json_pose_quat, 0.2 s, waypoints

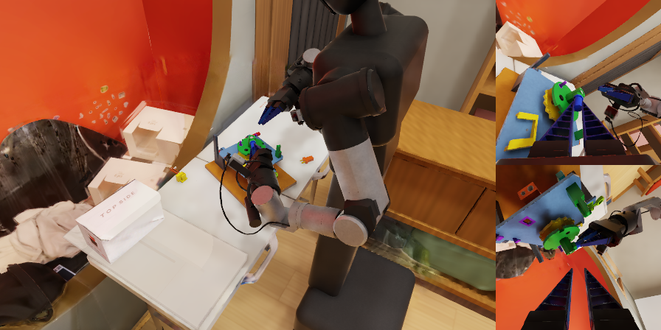R 296 -11 234, 18 87 -45, -76 42 49, 24. L 288 62 180, 68 -73 0, -39 -37 84, 16. Camera -172 843 942, 38 -62 -68, -85 -53 0
{"right": {"position": [0.296, -0.011, 0.234], "rotation": [0.294, -0.323, 0.788, 0.434], "gripper": 0.024}, "left": {"position": [0.288, 0.062, 0.180], "rotation": [0.558, 0.705, 0.063, 0.433], "gripper": 0.016}}

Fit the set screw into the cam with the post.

{"right": {"rotation": [0.295, -0.323, 0.788, 0.433]}, "left": {"position": [0.289, 0.063, 0.180], "rotation": [0.527, 0.707, 0.022, 0.470], "gripper": 0.000}}
